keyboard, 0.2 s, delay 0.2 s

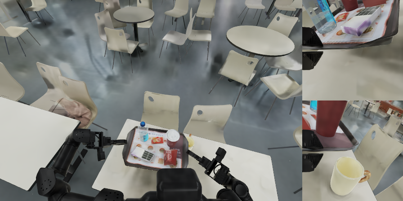R 241 1008 409, -50 52 69, 63 76 -12, 10. L -200 1008 485, 75 59 30, -64 76 10, 10. Camera 1170, -1 75 66, 100 1 0

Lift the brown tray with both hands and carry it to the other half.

R> a11 w4 x10 L> a11 r1 w2 x10
